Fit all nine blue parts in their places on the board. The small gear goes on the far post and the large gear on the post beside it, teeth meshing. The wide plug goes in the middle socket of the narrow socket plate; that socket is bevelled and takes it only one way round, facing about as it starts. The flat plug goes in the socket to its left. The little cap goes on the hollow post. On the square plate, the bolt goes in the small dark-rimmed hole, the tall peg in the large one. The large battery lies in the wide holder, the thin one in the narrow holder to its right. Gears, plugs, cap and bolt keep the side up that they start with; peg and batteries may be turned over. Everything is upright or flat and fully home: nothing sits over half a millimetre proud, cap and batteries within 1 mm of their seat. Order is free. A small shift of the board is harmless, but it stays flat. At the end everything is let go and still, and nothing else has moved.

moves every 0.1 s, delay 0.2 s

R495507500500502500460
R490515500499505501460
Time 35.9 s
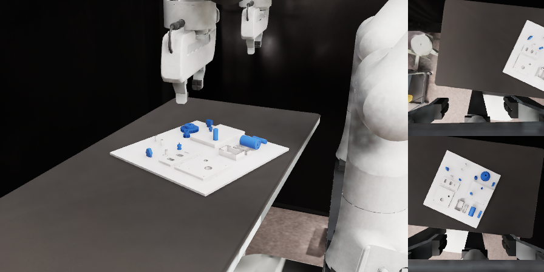C521 R536555565503600500530499595079e643469530 L494553444499600500527501596078e606469411

R479532501499509501473
R472542502500511500494
R468550502501513500508
R467550501500514501500
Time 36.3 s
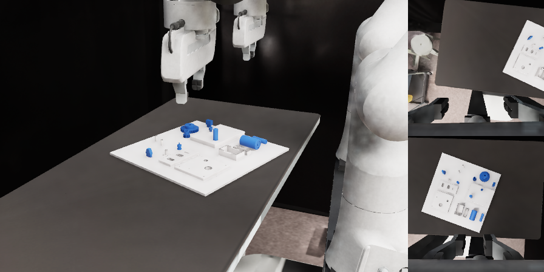C521 R530564565501600499539500592029e635466532 L494553444499600500527501596078e606469411

R469550502500513501500
R470552502500512500500
R473550502501510500500
R476547502501509501500
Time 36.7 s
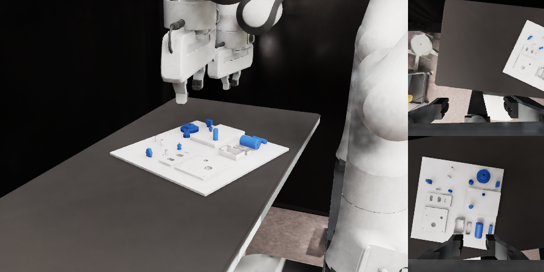C521 R518585566501600499557501582032e608463540 L494553444499600500527501596078e606469411

R484537501501507501500
R489532501501504500500
R494521501
R496515501
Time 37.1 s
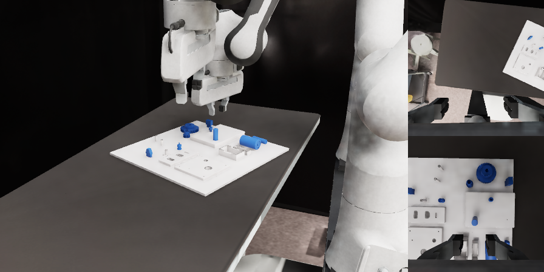C521 R510604566500600500566500575032e585467548 L494553444499600500527501596078e606469411

R499506500
hold
hold
hold
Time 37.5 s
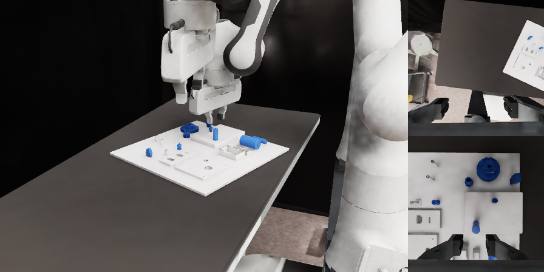C521 R509609566500600500567500575032e579470550 L494553444499600500527501596078e606469411

hold
R500507502
R500514503500501500500
R500519502
R499516501
R499511500
